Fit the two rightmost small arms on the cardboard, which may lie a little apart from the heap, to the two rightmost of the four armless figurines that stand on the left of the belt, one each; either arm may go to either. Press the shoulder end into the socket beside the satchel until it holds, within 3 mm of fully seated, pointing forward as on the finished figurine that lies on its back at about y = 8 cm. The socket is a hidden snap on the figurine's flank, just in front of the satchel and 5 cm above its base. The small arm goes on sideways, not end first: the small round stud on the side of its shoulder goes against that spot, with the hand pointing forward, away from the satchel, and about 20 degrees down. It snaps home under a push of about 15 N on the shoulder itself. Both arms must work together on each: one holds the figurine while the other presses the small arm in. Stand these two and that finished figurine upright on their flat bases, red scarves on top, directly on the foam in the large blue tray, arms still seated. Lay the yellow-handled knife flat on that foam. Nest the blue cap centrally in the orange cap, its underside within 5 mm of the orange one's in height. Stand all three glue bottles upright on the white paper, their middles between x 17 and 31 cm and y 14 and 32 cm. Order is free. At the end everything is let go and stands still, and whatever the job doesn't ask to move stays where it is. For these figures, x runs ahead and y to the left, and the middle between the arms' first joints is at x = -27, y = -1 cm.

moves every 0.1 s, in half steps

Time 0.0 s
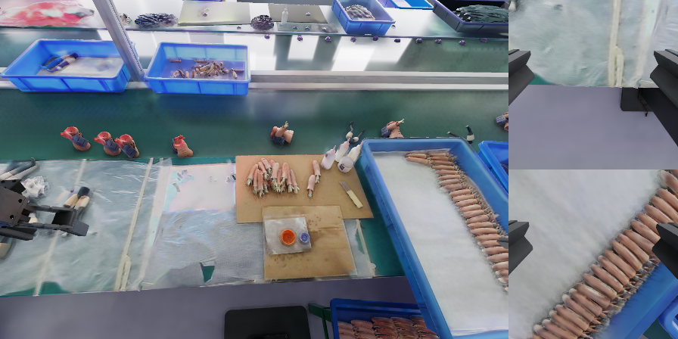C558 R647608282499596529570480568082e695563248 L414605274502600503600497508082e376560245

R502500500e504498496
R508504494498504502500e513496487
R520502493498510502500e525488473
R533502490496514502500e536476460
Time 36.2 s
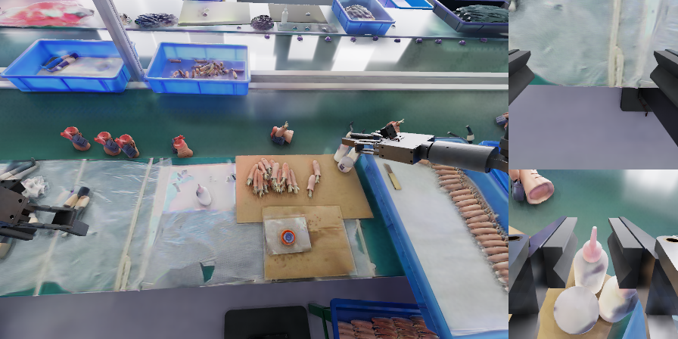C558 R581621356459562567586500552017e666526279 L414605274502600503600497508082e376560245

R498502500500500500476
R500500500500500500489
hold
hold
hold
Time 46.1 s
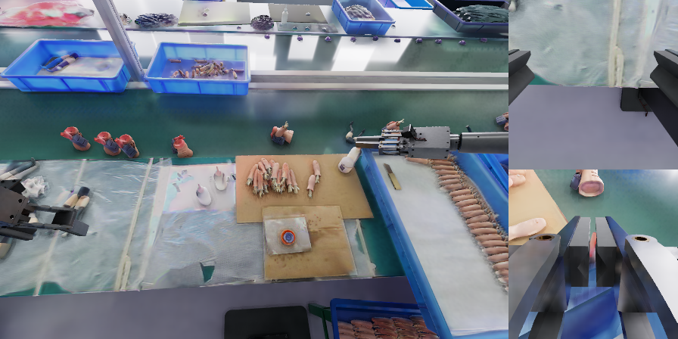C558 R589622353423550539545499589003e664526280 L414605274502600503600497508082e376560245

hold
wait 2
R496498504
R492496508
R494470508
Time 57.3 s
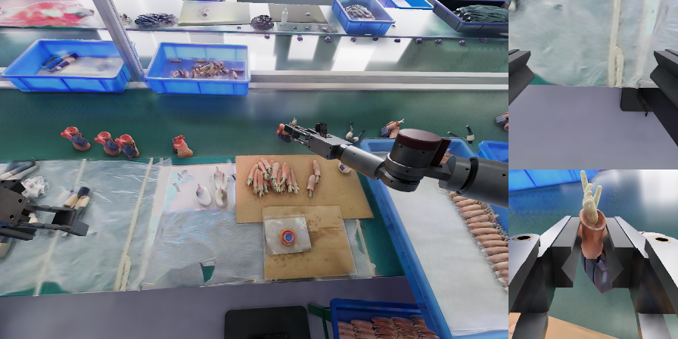C558 R537624369451541577586534537017e634558276 L414605274502600503600497508082e376560245

R524510493496486506490e550494504
R531506490496484508490e560492503
R537500486496480510490e570490501
R545490482495480512490e578486500
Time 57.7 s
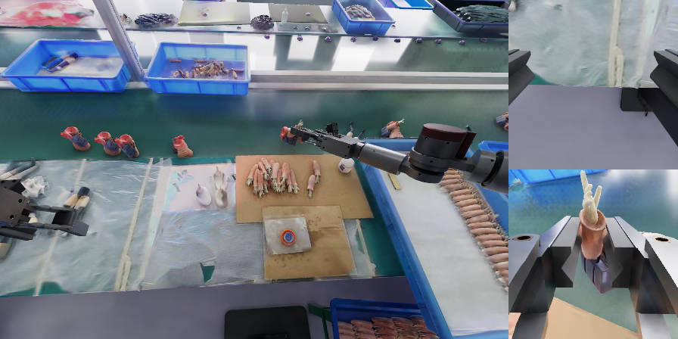C558 R542624366438540567578540548017e646556277 L414605274502600503600497508082e376560245

R551476479497480516490e582482494
R559460475499480520490e585480490
R566446471501480520490e587474486
R573430474503484522490e585470482
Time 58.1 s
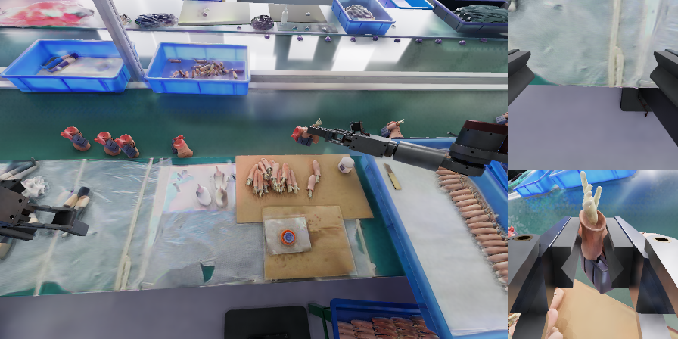C558 R553614359422529556562551560017e663552275 L414605274502600503600497508082e376560245

R576418470509484522490e581470476
R580406470509488526490e577470472
R584400468511490525490e574468470
R584396468513492523490e568466467
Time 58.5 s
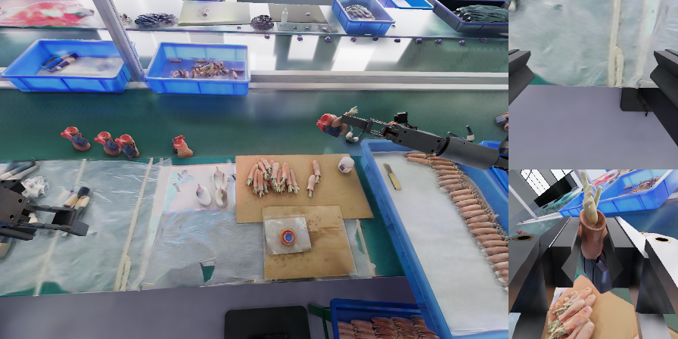C558 R569593351413510549545555570017e679546269 L414605274502600503600497508082e376560245

R580398470513494523490e558468467
R575404472513496521490e550472468
R567416475513496517490e541474472
R557430479511498515490e531478478
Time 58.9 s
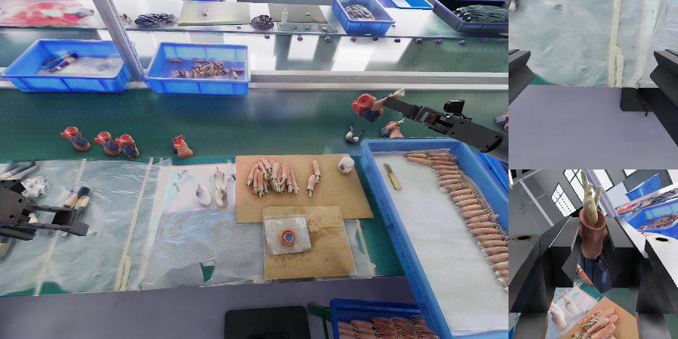C558 R583574345411492545534554577017e689540264 L414605274502600503600497508082e376560245

R543448484509500510490e523484481
R525470489504500506490e515490489
R510492497e506496494
hold
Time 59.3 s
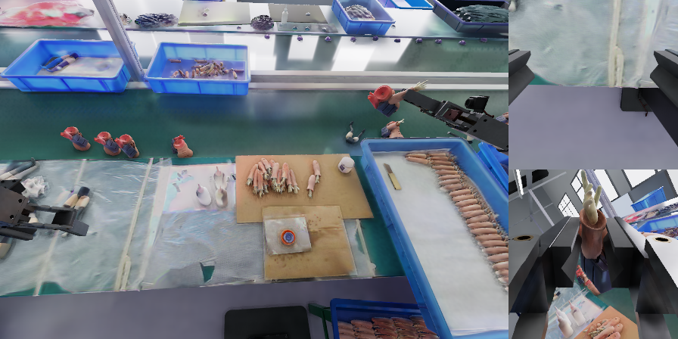C558 R587569343412488545532553578017e692538261 L414605274502600503600497508082e376560245

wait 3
R500500496e502498498
R502506490502500498490e504494496
R505512482502502496490e508490492
R509518474500506496490e513486489
R516526469498508496490e517484485
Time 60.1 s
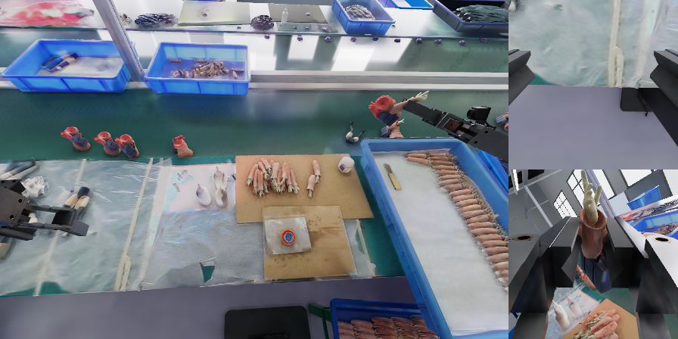C558 R589573338412490547536552578017e694536259 L414605274502600503600497508082e376560245

R522534465496510494490e519480483
R530542461497514490490e521476481
R540550460493518488490e521474479
R548560460489520485490e521474477
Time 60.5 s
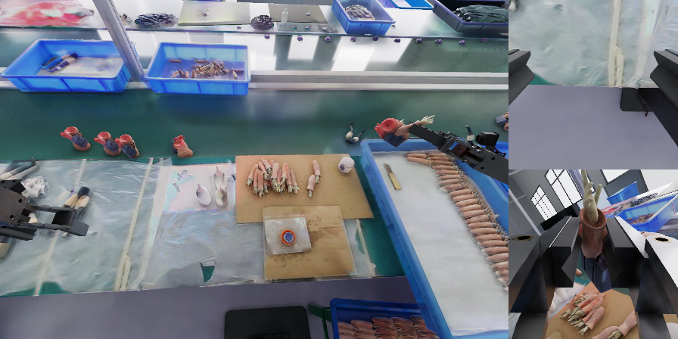C558 R596583330418499557549550572017e698532256 L414605274502600503600497508082e376560245

R556568461489520481490e519474477
R564574457485522479490e519472477
R570578451483522477490e517472477
R573580448481520475490e515472479
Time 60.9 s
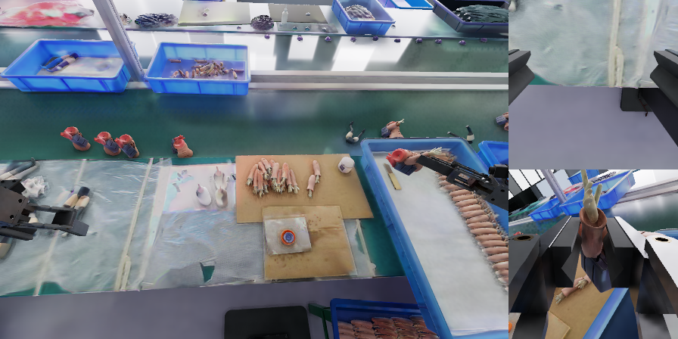C558 R610599320429519568568546558017e701526251 L414605274502600503600497508082e376560245

R573578446479520473490e515474479
R571574445479518475490e513476481
R565564447481514479490e509482484
R554552453485510481490e507484486
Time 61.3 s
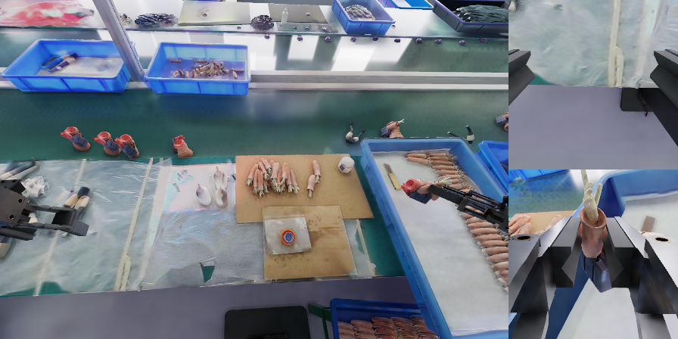C558 R624614308443540571581538544017e704522247 L414605274502600503600497508082e376560245

R540538462489508485490e506488490
R523522477492506492490e502494494
R508508490e502496498
hold
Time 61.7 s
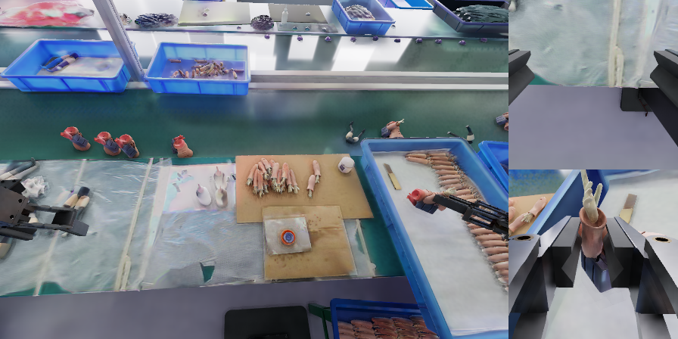C558 R628617305447546571585536540017e704521246 L414605274502600503600497508082e376560245

hold
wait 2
R500512500
R502524500
R500530498
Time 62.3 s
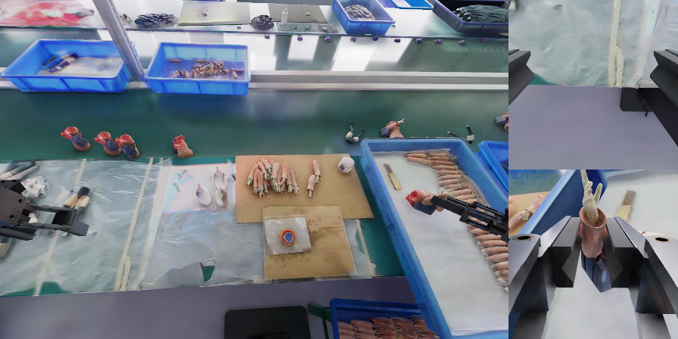C558 R628620305447546572585536540016e703523248 L414605274502600503600497508082e376560245

R498530498
R498530498
R498522498
R498512498
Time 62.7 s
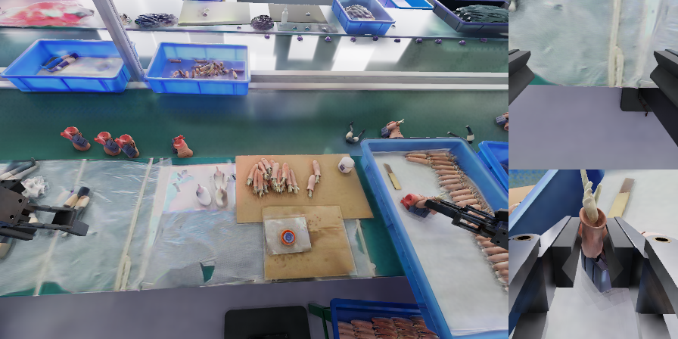C558 R628625305447546571585536540016e701527252 L414605274502600503600497508082e376560245

R498508498
R500504498500498502520
R500502500500498502520
R498500500500500498516
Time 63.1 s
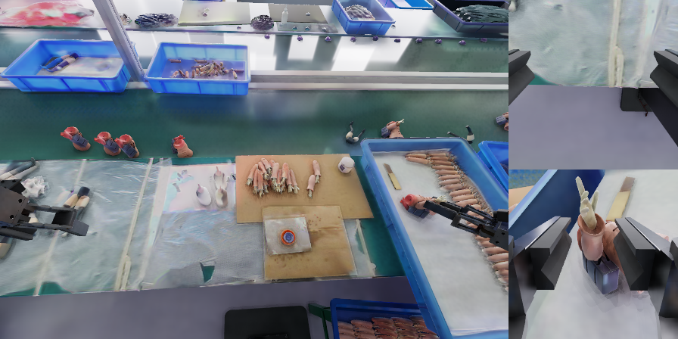C558 R628625305446545571584536540033e701528252 L414605274502600503600497508082e376560245

R500502500
hold
hold
hold
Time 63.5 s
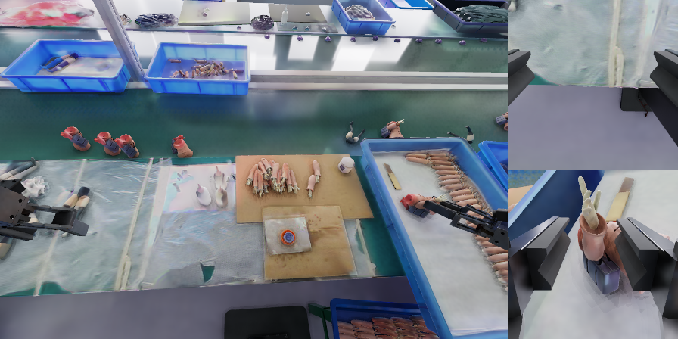C558 R628625305447545571584536540035e701527252 L414605274502600503600497508082e376560245

R511486485
R524472469
R521454477
R515442489
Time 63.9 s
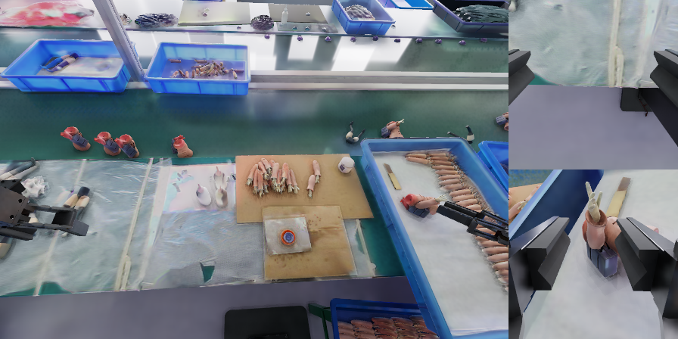C558 R631620299447547571585536539035e705521245 L414605274502600503600497508082e376560245

R512434495
R512432497
R510458502
R508484508
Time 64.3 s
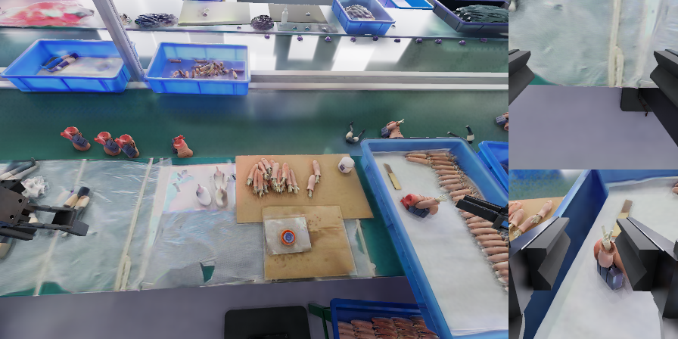C558 R633609299447546571584536540035e709512232 L414605274502600503600497508082e376560245

R500498502
hold
R490500500500496500500e498502506
R462504498500490500500e495508518
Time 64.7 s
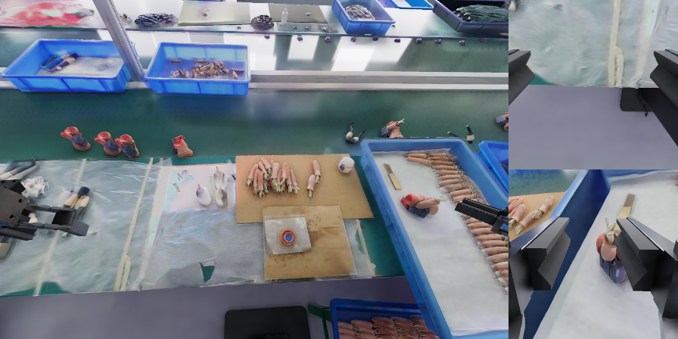C558 R631610298446546570584536542035e709512234 L414605274502600503600497508082e376560245

R422506496500478500500e490516536
R395516481494468498500e481516551
R367510475496458496500e473514567
R349502466500450492500e460510580
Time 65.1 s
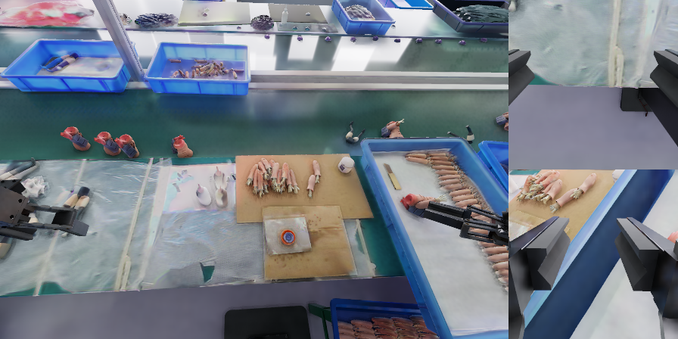C558 R608613293432551553572535560035e704515245 L414605274502600503600497508082e376560245

R346502448505442484500e448500588
R353500433507434480500e431486591
R374502424511430473500e418468588
R404506423520428465500e406452579
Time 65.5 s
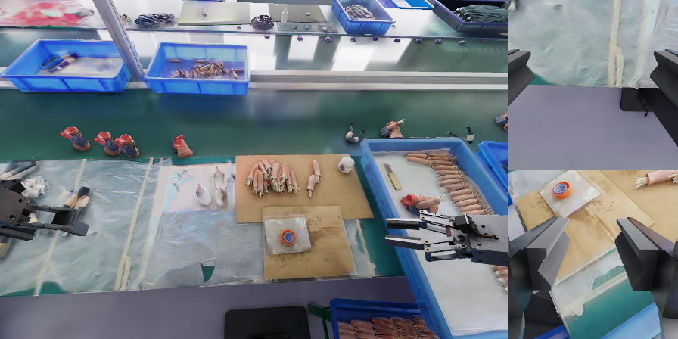C558 R581615279425562521540519589035e690511262 L414605274502600503600497508082e376560245

R434510427522430459500e395436567
R473514443530432453500e389424549
R506514466535434450500e386414528
R535512490537442446500e385408508
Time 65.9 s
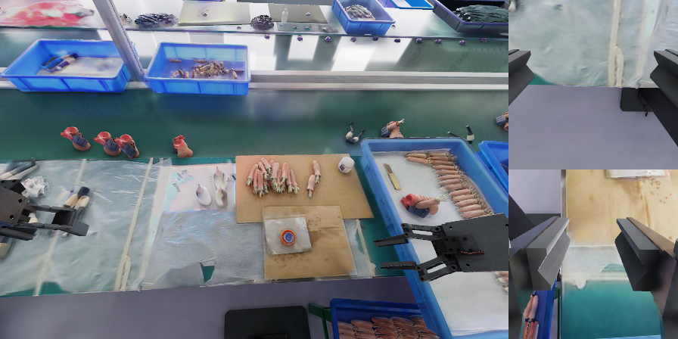C558 R579619269446584504495492600035e667495271 L414605274502600503600497508082e376560245

R553502515539450446500e388408488
R564490539541454448500e397412473
R568478551541462450500e408422463
R563470555536470456500e422436458
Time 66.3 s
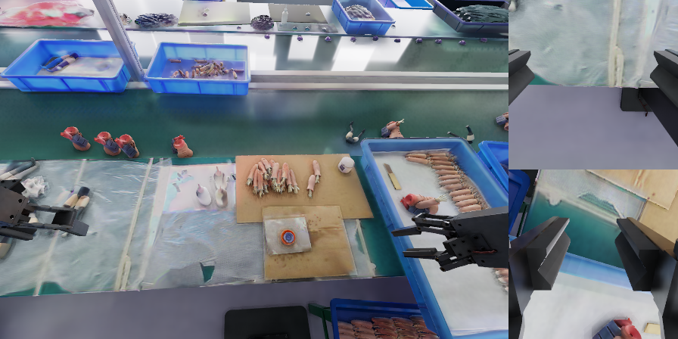C558 R593617277479596519459474587035e647479266 L414605274502600503600497508082e376560245

R551466553530476465500e438450459
R540470540521486475500e456464466
R523480523513492485500e473480481
R508492508506496494500e488494493
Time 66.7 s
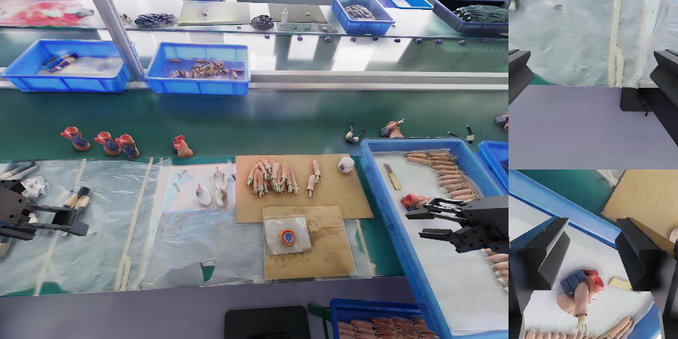C558 R600612285492595530447470579035e639472260 L414605274502600503600497508082e376560245

hold
hold
hold
hold
R502502502500500498500e498504504
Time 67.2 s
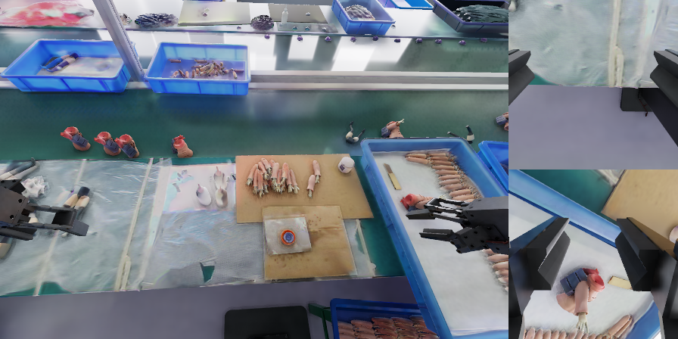C558 R601612285492595531446470579035e638472261 L414605274502600503600497508082e376560245

R507506514502502492500e491510512
R515512529505504488500e483522521
R522516539507508482500e477532529
R528520545509510478500e470544537
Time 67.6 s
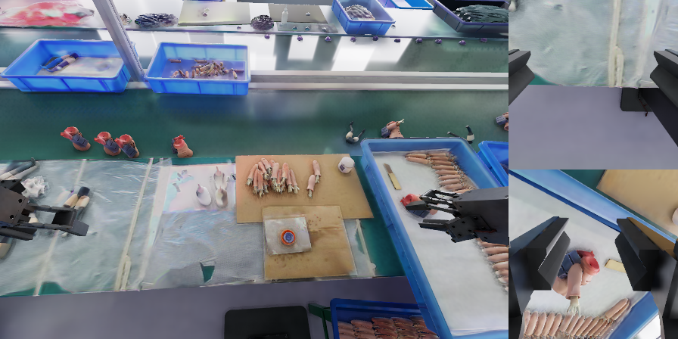C558 R605614292504593536447472580035e635477265 L414605274502600503600497508082e376560245

R530522546509512476500e466552540
R536522544509514472500e464560540
R538520538509518472500e462568540
R539516526509520472500e464572536
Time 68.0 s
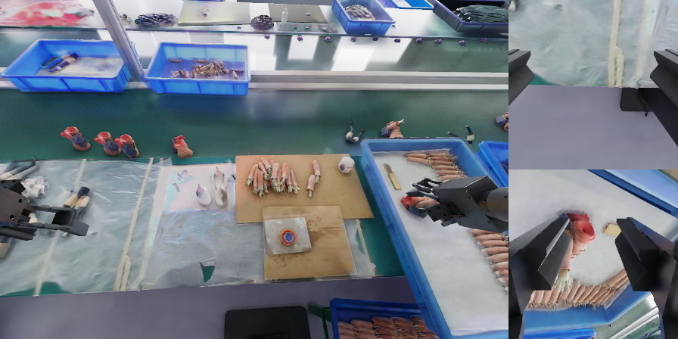C558 R612617302527587542451475584035e627489273 L414605274502600503600497508082e376560245

R541512516507520472500e464574530
R542512504505520472500e467574526
R540508494505518474500e471572521
R537504486503516476500e475564515
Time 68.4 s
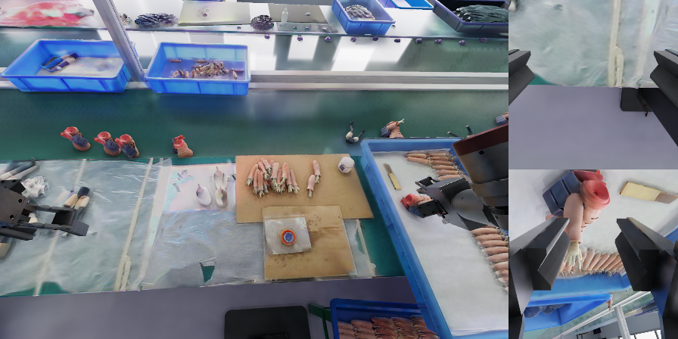C558 R621617303549577541459479589035e621503278 L414605274502600503600497508082e376560245

R531502484501516480500e479554511
R523502485501512486500e486540505
R515500489500506492500e492524504
R506500494e496512502
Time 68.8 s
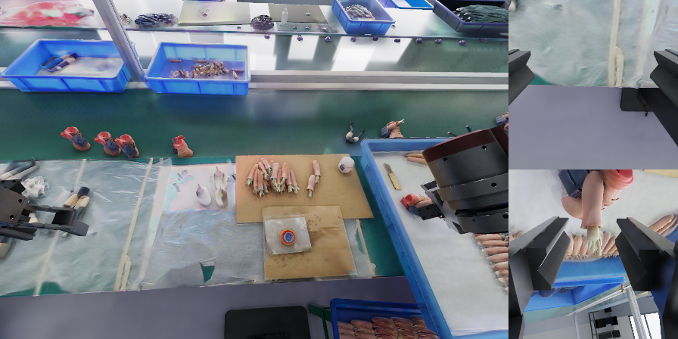C558 R625617301558572537464482591035e619511279 L414605274502600503600497508082e376560245

hold
hold
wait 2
R506510504
R510520508500502498500
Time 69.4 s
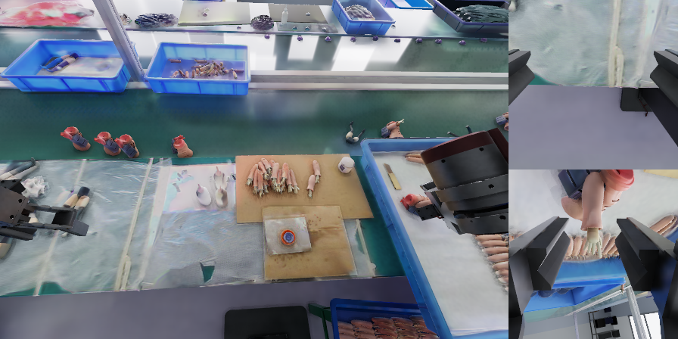C558 R626618301559572537464482592035e619512279 L414605274502600503600497508082e376560245

R514524509
R512522505
R512520505
R514522509
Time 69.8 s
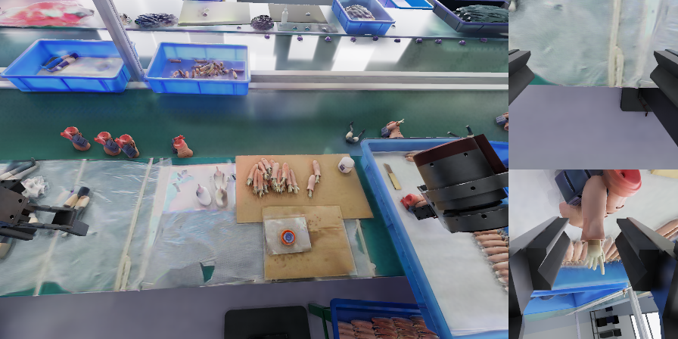C558 R628623303559571537464482592035e619515280 L414605274502600503600497508082e376560245

R516522509
R510516504
R506508502
R504506502
